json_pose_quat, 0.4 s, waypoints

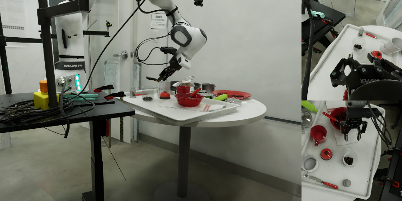R 474 -24 139, -34 58 -74, 85 53 3, 58. Camera -167 -1085 295, 47 86 -22, 88 -47 2
{"arm": {"position": [0.474, -0.024, 0.139], "rotation": [0.312, -0.446, -0.818, -0.186], "gripper": 0.058}}

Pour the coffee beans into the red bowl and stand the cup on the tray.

{"arm": {"position": [0.486, -0.033, 0.130], "rotation": [0.328, -0.470, -0.796, -0.195], "gripper": 0.059}}
